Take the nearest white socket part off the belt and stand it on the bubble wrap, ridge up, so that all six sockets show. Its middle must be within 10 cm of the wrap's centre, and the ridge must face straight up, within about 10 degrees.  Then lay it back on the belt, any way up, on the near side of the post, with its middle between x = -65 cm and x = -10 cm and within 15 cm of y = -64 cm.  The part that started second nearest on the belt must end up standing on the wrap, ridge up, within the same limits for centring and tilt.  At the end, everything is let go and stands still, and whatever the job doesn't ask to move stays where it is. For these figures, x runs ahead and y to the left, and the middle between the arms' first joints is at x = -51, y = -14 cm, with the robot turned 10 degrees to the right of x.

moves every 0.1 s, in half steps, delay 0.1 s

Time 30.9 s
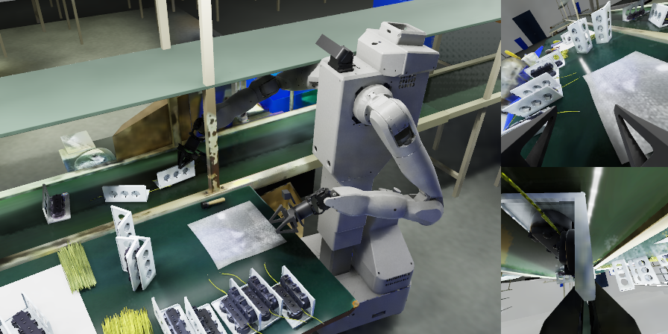C534 R424795685451573452558486420004e529746786 L525785573412537470481532593090e678791607

R503508499
R503508499
R501498503
R499486504
R497468508
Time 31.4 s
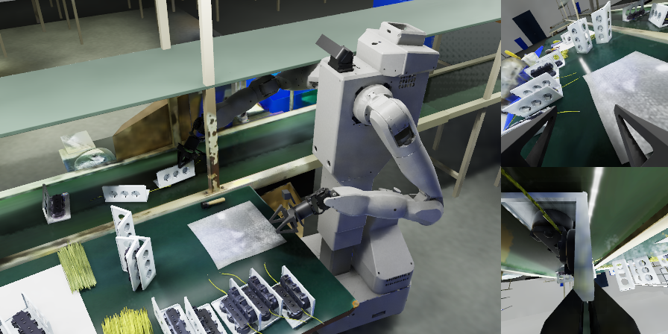C534 R424795685451573452558487420004e529746786 L525785573412537470481532593090e678791607

R495454511
R493442510e489462517
R484430509e486456517
R478428507498500506497
